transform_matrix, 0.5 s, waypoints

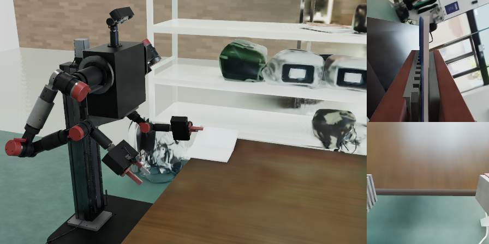R 310 -389 101, 78 3 -63, 3 -100 -1, 70. L 324 308 47, 99 12 4, 1 -36 93, 3. Camera 948 -1675 849, -32 88 -34, 94 34 0
right matrix: 0.628 0.027 0.778 0.310 0.006 -1.000 0.029 -0.389 0.778 -0.013 -0.628 0.101; gripper: 0.070
left matrix: -0.123 0.007 0.992 0.324 0.925 -0.362 0.117 0.308 0.360 0.932 0.038 0.047; gripper: 0.003

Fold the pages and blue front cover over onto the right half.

left matrix: -0.060 -0.105 0.993 0.366 0.379 -0.922 -0.075 0.249 0.924 0.372 0.095 0.117; gripper: 0.000
